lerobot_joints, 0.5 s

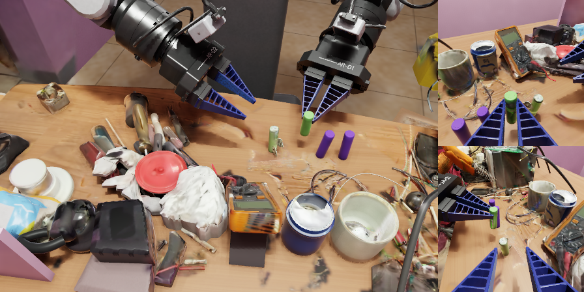R joints -23 -51 69 -100 9 -8 -52, 264 0 104, 31 87 -39, 94 -34 0, 39. L joints 28 23 -30 -98 13 -18 99, 258 108 87, 86 -41 -29, -43 -90 1, 16. Camera 674 4 501, -63 -8 -78, -11 99 -1
{"right_j1.pos": -23.1, "right_j2.pos": -51.1, "right_j3.pos": 69.2, "right_j4.pos": -99.6, "right_j5.pos": 9.0, "right_j6.pos": -8.3, "right_j7.pos": -51.6, "right_grip.pos": 38, "left_j1.pos": 28.1, "left_j2.pos": 23.3, "left_j3.pos": -30.5, "left_j4.pos": -98.1, "left_j5.pos": 12.6, "left_j6.pos": -17.5, "left_j7.pos": 98.9, "left_grip.pos": 16}

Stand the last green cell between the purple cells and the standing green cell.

{"right_j1.pos": -23.1, "right_j2.pos": -51.1, "right_j3.pos": 69.2, "right_j4.pos": -99.6, "right_j5.pos": 9.0, "right_j6.pos": -8.3, "right_j7.pos": -51.6, "right_grip.pos": 39, "left_j1.pos": 24.3, "left_j2.pos": 11.6, "left_j3.pos": -29.4, "left_j4.pos": -77.9, "left_j5.pos": 11.9, "left_j6.pos": -37.4, "left_j7.pos": 102.3, "left_grip.pos": 0}
